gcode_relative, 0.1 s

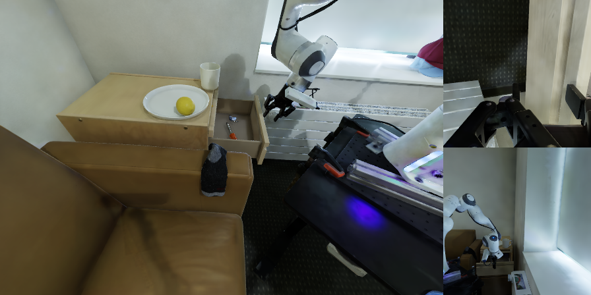R 458 -60 -35, 24 25 -94, 66 66 35, 57. Camera 155 574 423, 48 -50 -72, -68 -73 6

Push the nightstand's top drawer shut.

G91 G1 X10.1 Y10.1 Z-0.9 A1.2 B-1.1 C0.0 S56.5
